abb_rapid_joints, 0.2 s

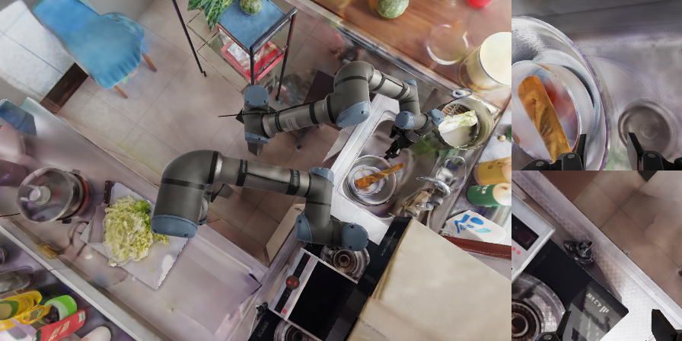R joints -65 -98 -93 -79 90 160, 551 -113 912, 0 0 -100, -70 71 0, 72. L joints -55 -144 -65 -75 69 216, 719 447 620, 1 -43 -90, -3 90 -43, 40. Camera 281 -199 1888, -9 13 -99, 83 56 0
T_ROB_R: MoveAbsJ [-64.9,-98.1,-92.8,-78.8,89.8,159.9], vmax, fine, tool0;
T_ROB_R: g_MoveTo 72.3;
T_ROB_L: MoveAbsJ [-54.8,-144.3,-65.3,-74.9,69.2,215.6], vmax, fine, tool0;
T_ROB_L: g_MoveTo 39.6;

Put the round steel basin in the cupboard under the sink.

T_ROB_R: g_MoveTo 72.4;
T_ROB_L: MoveAbsJ [-55.2,-145.2,-66.1,-73.1,69.1,215.1], vmax, fine, tool0;
T_ROB_L: g_MoveTo 39.8;
